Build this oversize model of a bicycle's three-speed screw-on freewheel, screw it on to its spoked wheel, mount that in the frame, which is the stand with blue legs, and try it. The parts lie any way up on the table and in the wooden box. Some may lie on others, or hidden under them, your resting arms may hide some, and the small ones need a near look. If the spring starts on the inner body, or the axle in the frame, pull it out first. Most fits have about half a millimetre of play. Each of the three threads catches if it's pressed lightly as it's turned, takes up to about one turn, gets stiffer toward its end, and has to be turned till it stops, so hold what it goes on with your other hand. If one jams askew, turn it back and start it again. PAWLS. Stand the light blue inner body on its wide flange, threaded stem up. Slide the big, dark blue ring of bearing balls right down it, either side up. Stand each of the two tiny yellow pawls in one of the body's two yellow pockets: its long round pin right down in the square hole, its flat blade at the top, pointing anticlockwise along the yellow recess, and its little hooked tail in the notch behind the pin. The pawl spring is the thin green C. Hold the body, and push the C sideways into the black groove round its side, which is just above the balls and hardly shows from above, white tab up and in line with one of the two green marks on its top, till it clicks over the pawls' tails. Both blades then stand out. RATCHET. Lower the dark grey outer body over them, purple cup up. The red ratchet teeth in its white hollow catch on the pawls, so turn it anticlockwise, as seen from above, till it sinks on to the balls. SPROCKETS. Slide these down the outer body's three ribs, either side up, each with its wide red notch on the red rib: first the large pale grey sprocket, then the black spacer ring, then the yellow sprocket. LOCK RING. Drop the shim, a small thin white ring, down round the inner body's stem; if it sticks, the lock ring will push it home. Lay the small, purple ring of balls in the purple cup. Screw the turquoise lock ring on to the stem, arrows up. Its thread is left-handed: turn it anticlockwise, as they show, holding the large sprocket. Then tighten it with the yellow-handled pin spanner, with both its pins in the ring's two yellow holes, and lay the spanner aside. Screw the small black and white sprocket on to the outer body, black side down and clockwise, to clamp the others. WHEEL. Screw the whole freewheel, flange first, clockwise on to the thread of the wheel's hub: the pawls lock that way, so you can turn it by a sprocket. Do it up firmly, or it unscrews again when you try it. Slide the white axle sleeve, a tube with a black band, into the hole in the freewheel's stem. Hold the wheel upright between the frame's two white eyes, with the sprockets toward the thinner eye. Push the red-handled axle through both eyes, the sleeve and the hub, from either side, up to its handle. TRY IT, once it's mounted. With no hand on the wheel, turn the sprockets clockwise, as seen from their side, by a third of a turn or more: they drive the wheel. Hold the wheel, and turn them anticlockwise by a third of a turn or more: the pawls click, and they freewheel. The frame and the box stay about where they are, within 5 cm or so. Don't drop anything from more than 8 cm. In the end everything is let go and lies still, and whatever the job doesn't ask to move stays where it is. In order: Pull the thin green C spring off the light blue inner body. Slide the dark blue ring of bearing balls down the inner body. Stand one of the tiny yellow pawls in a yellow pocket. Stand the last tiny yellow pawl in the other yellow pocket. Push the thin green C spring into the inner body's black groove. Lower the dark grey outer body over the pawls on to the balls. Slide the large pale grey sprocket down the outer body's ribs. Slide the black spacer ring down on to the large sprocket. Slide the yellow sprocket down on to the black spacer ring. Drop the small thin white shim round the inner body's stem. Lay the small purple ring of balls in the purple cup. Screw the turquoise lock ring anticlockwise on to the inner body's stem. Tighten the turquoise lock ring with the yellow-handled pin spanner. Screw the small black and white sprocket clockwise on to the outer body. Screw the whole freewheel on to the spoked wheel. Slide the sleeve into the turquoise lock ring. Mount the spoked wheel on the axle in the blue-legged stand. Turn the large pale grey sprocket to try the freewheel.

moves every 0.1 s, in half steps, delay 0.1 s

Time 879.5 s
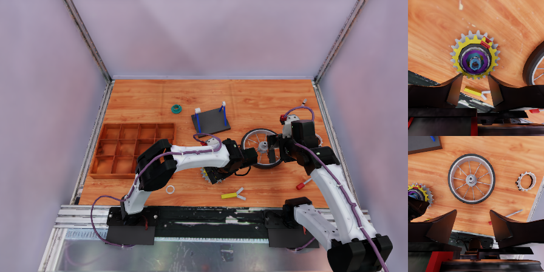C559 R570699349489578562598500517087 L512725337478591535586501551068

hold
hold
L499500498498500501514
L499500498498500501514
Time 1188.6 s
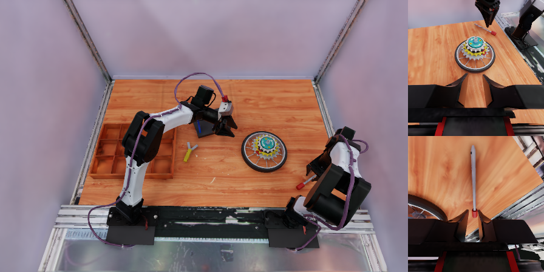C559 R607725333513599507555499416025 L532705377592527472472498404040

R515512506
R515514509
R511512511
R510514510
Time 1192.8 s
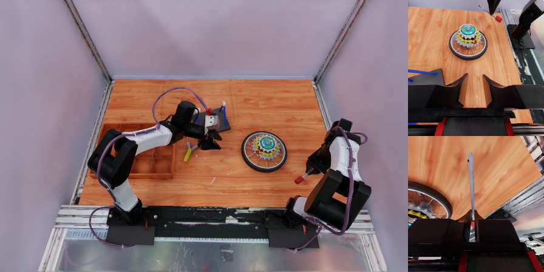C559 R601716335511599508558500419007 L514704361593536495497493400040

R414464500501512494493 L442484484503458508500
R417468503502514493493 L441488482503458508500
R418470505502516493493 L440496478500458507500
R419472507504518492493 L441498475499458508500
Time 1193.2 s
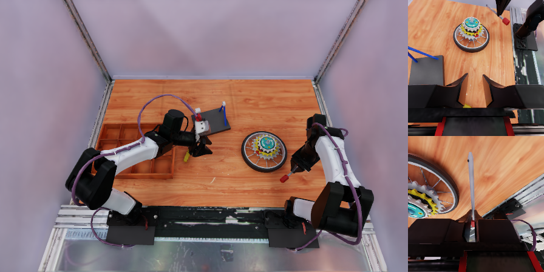C559 R585713336510599506561499421007 L505701356591539511514495401040

R420474508504518492493 L441500472497460510500
R419480509504518492493 L438504472494458512500
R419486509504518492493 L434510470493458513500
R420490511504518492493 L430516468491458515500
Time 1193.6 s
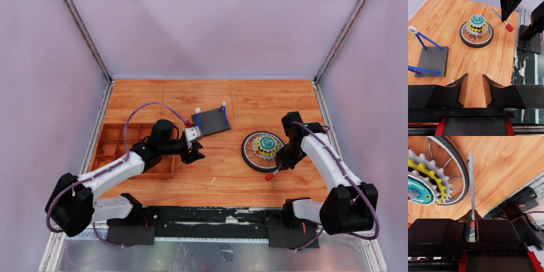C559 R571711337511599506561499421007 L497697350588540526530498405040

R421492513504516492493 L429520466489458516500
R421492515504516492493 L427522468488456517500
R421496515507516492493 L427524468488456517500
R420498514507514492493 L424528467486454518500
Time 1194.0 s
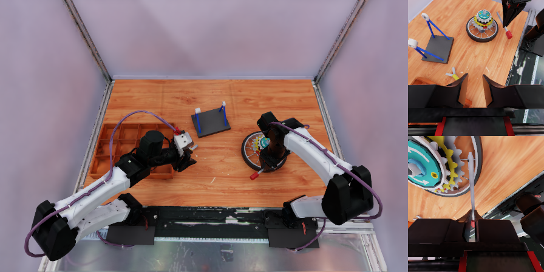C559 R556712338512599504560496420007 L488695343582542540544499410040

R418502515508514494493 L422530467487454520500
R416502519509512495493 L420530468487454520500
R416506522509512495493 L437532483488462517500
R414508523510512497493 L456532499489470516500
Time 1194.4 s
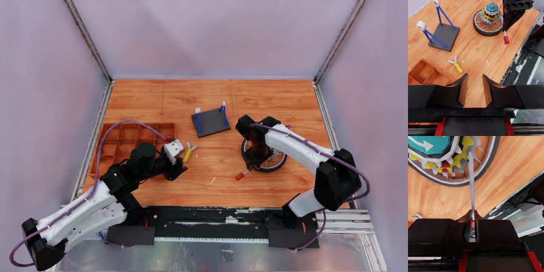C559 R543714338515599503559494419007 L479694336573546550557499418040

R413510524510510497493 L473528511491478512500
R411514523512510499493 L484524512495484509500
R410516524512508499493 L490514510496488505500
R410518521512508499493 L493510510500490503500
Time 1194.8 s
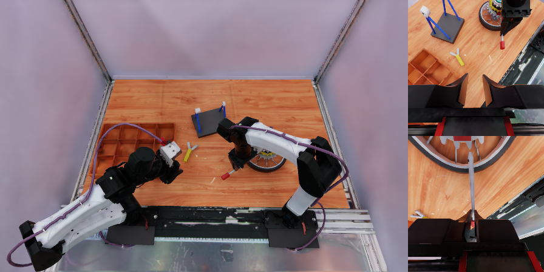C559 R529718340516599503558493419007 L475696335567550554563499422040

R417524521512506499493 L496510508500494503500
R429528519510506500493 L499508506
R444526515510506500493 L500504503
R463512514510506500493
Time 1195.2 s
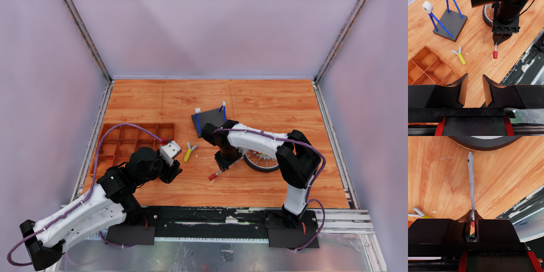C559 R517724342517598503557493418007 L474698336565552556566500425040

R476510511511504501493 L503496500
R486510511511504501493 L503496500
R492516509510502500493 L503496500
R496522505508502497493 L503496500
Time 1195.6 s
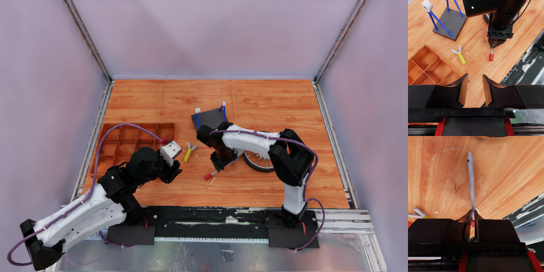C559 R513727343515599505556495417007 L474698336564552556566500425040

R502526499506502495493 L504494502
R504516499506500495493 L504494502
R504514499505500496493 L504494502
R503512500505500496493 L501496502
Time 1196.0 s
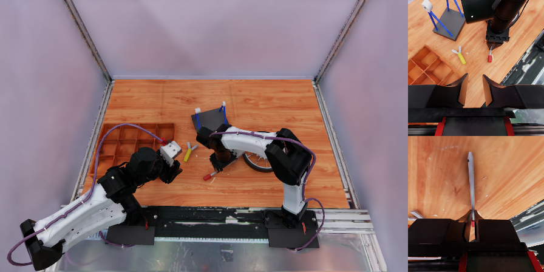C559 R513731343515599505555496417007 L474698336564552556566500425040

R504518499505500494493
R508518497504500495493
R508512497504500495493
R508510497504500495493
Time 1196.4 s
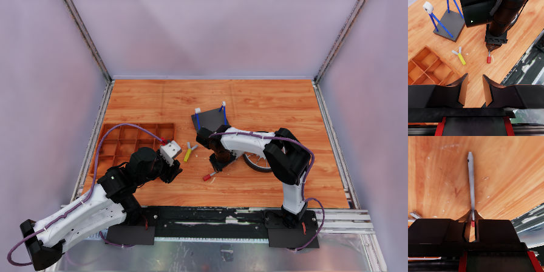C559 R513732344515599505555496417007 L475698336565551557566500425040

R508510497504500495493
R508510497504500495493
R508510497504500495493
R508510497504500495493
R508510497504500495493
R508510497504500495493
R508510497504500495519
R508510497504500495519
R508508497504500495517
R506502498504500495500
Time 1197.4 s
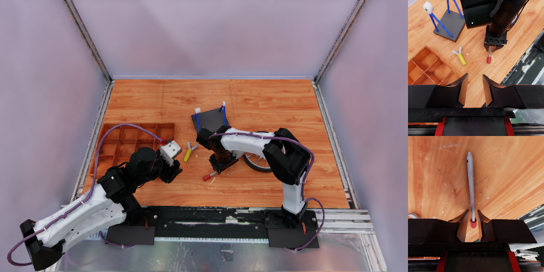C559 R513733343515599505555496417024 L475698336565551557566500425040

R503496500505500496500
hold
hold
R503468500
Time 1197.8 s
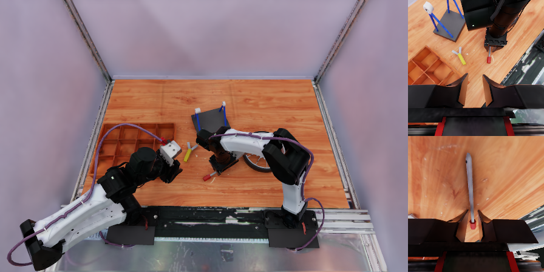C559 R513733343516599506556496417025 L475698336565551557566500425040

R503438500
R501418502
R520402503
R545396496504496499500
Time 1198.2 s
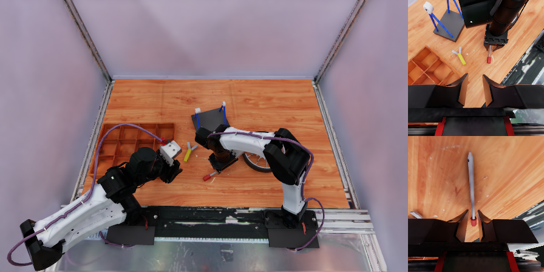C559 R512730344517598506555496417025 L475698336565551557566500425040

R551410491
R570426492504494499500 L525512506500502500500
R588448493502492496500 L550522512500504497500
R607462491501490494500 L570534519502506496500
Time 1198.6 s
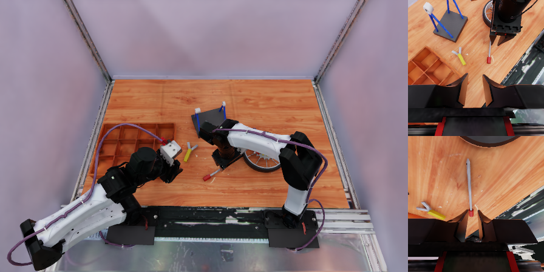C559 R517719342515599508557498418025 L476698336565551556565500424040

R588466493502490496500 L557526519504502495500
R584466491503488498500 L561514524507500490495
R585468490503486498500 L569504528509498485495
R599468487502486496500 L580508529509500483493
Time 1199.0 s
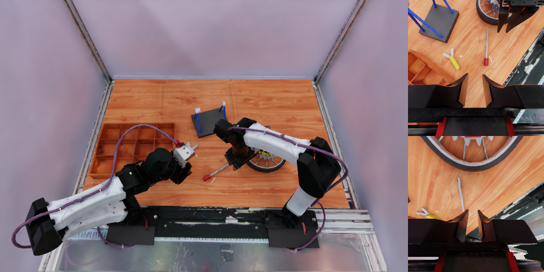C559 R530717341516598509559498419025 L484706337567554552561501420037

R581468493503490498500 L565508526506500485500
R581468493503488498500 L562512525506498485493
R584472488502486496500 L568500526509500483495
R601474483501484494500 L585504528508502481500
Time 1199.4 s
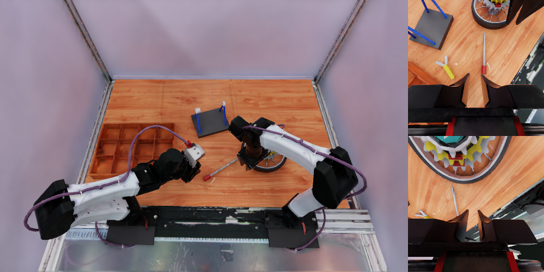C559 R541713340516598510561498421025 L493711340569552550559501419030

R581474488502486496500 L567504522506500485500
R582474485502484496500 L569498525508500484500
R585476483501484494500 L576488527510500480500
R598476483501484494500 L588496529510502480500
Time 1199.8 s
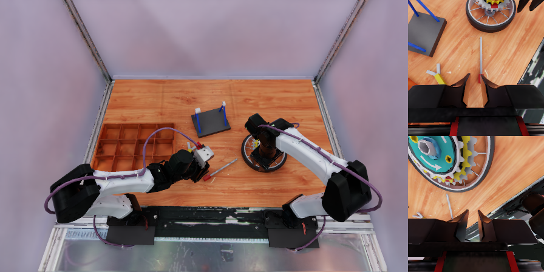C559 R553711339515598511564499423025 L502717342571551549556501417028

R581476483501486494500 L574490527508500481500
R578476483501482494500 L558488523508500481500
R581480481499480496500 L546490520508498481500
R595478480499482496500 L541506517508498484500
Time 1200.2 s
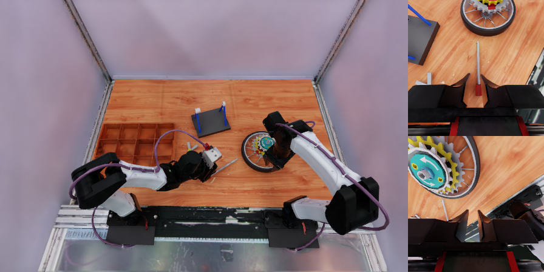C559 R565708338516598513567499425025 L509722344573549548555501416028

R575480480500484497500 L531508511505498486500
R569478478499480498500 L523496507504498489500
R569480478497478500500 L518484507504498489500
R584478478498480501500 L512484503503498490500
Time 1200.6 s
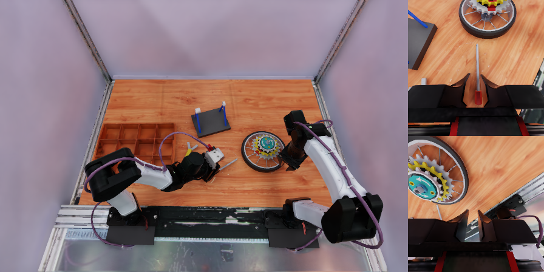C559 R578706337518597514568498427025 L512725346574546549554501416028

R564480481500480503500 L510490503502498493500
R559476485502476503500 L507494500
R560474489504474502500 L504496499
R571470491507478502500
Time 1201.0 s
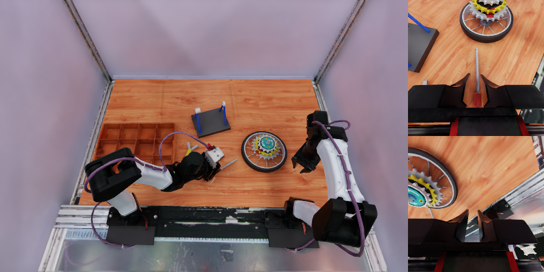C559 R590705334517598512571496429025 L514723346575543549554501416028

R560468496508480501500
R551468504511478501500
R545470509511478501500
R541474511510480503500
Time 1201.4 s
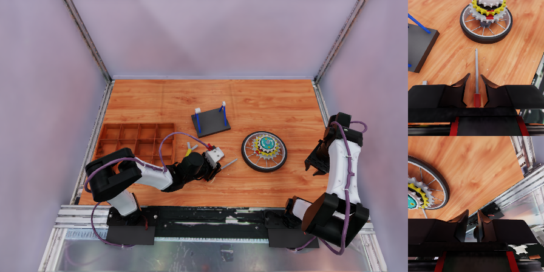C559 R599703331516598512573496432025 L514723346575543550555501416028

R540474512510484500500
R531476514510484500500
R527476515512486499500
R525476516513490500500
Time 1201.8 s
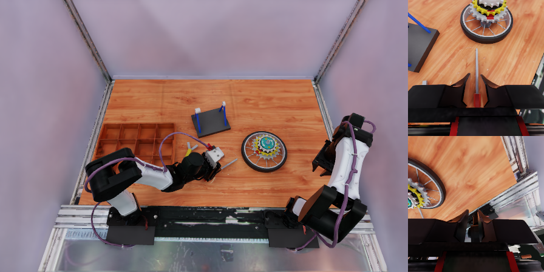C559 R605702330515598512576497436025 L514723346575543550555500417028

R525478516513490500500
R523478517514492499500
R523478517513492497500
R519478518513494497500
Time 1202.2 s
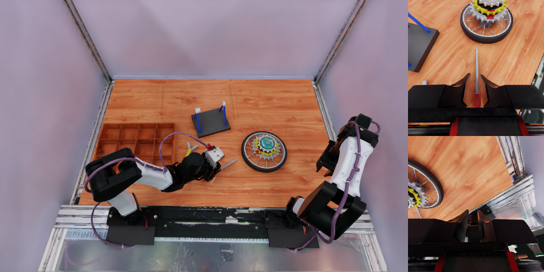C559 R608702329514598512578497437025 L514723346575543550555500417028

R516478521513494497500
R511480521513496497500
R510480520513496497500
R510480520513496497500
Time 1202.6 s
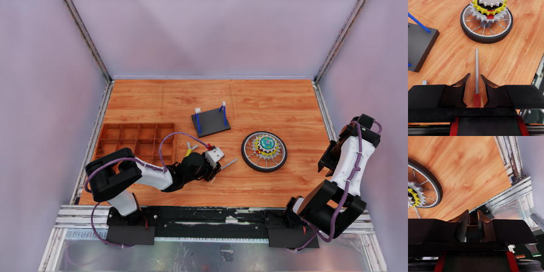C559 R609701329513598512579497438025 L514723346575543550555500417028

R509480521513498497500
R509482518513498497500
R504488512509498498500
R501494504
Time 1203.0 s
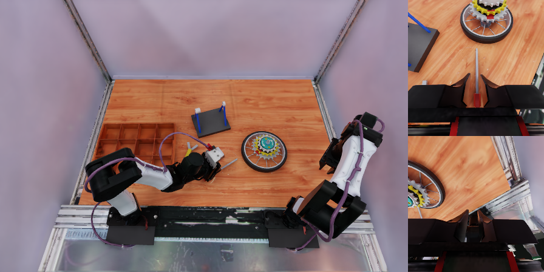C559 R610699332514598517579499439025 L514723346575543550555500417028

R498496501
hold
hold
hold
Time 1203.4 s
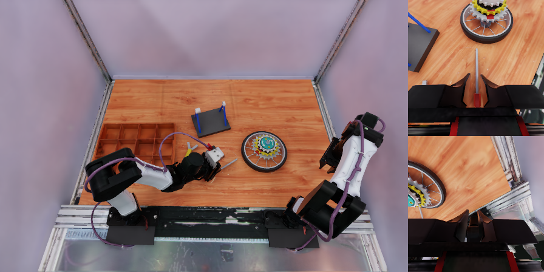C559 R610699332514597518580500440025 L514723346575543550555500417028

hold
hold
hold
hold
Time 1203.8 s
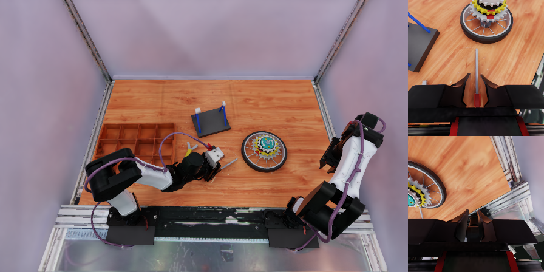C559 R610699332514597519580500440025 L514723346575543550555500417028

L503506498
L506508495
L508510494
L506512498
L504510502
L504508505
